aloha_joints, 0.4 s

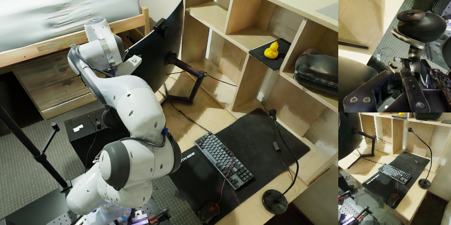R joints -68 47 140 -128 -33 85 -38, 246 285 444, 9 -8 -99, -88 -47 -4, 22. Camera 13 -425 1139, 37 54 -75, 82 -57 0
[-1.182, 0.813, 2.449, -2.233, -0.581, 1.487, -0.663, 0.25]

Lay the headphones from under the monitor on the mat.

[-1.261, 0.820, 2.171, -2.318, -0.653, 1.430, -0.673, 0.00]
